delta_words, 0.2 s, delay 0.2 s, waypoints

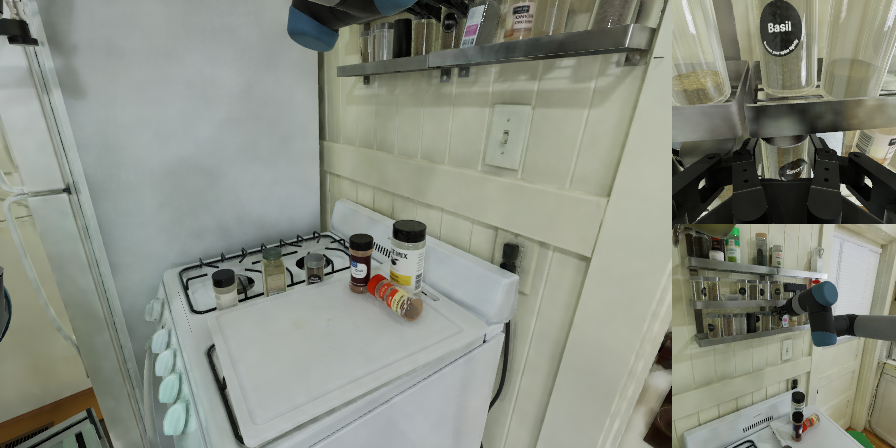R 205 -142 695, 82 32 47, 50 1 -87, 41. Camera 453, 0 36 93, 100 0 0

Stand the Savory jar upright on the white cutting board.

R left 1 up 4 near 1 tipright 1 close 40
